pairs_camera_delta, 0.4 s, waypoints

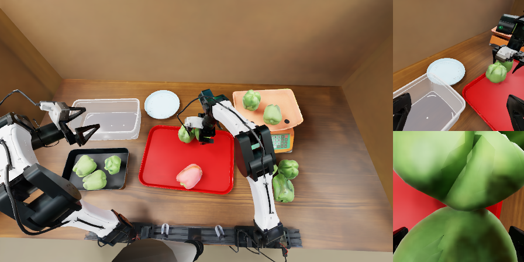R 27 13 903, -25 47 85, -1 -87 48, 94. L -368 -43 658, 69 -44 57, 70 62 -37, 93. Camera 845, 0 -48 -88

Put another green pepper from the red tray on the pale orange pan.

R: position x=+0 y=+1 z=+2 rotation rx=-0.2 ry=-0.1 rz=-0.1 | L: position x=+0 y=+0 z=+1 rotation rx=+0.1 ry=-0.6 rz=+0.2 grip=+1
